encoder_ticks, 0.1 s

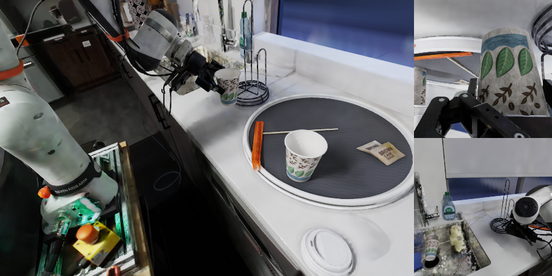R joints 26 10 1 -136 -80 127 136, 539 100 308, 55 -59 -60, 73 68 -1, 76. Camera 264 -495 676, 19 71 -67, 90 -40 -16
2341,2158,2060,504,1138,3498,3601,76

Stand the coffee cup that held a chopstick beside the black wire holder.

2376,2170,2088,527,1171,3444,3609,76
